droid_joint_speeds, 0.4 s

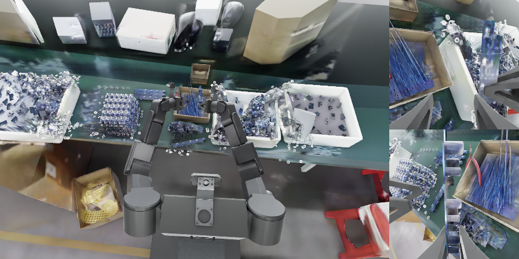R joints -44 3 25 -74 -55 -10 67, 589 21 237, 41 70 -58, 41 -71 -57, 12. L joints 41 -16 -19 79 62 4 -64, 599 109 251, 54 -67 -51, -38 -74 56, 45. Camera -105 33 1291, 46 1 -89, 6 -100 1

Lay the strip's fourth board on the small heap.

[0.00, 0.00, 0.00, 0.00, 0.00, 0.00, 0.00, 1.00, 0.15, 0.25, -0.11, -0.07, -0.15, 0.19, 0.06, 0.54]
